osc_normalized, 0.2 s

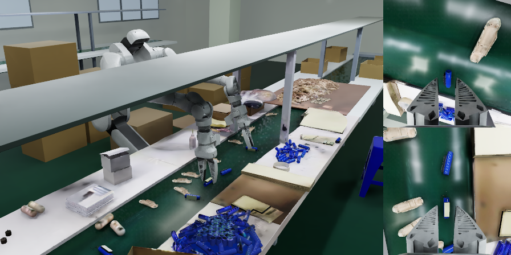R 602 -196 29, 12 -1 -99, 99 -7 12, 53. L 592 282 32, 42 -3 -91, -23 96 -14, 55. Camera 1361 -1474 828, -52 78 -34, 83 56 0

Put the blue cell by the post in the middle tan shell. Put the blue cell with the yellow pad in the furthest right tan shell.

[0.004, 0.003, -0.005, -0.003, 0.007, -0.009, 0.43, -0.001, 0.002, -0.008, 0.008, -0.002, 0.004, 0.40]
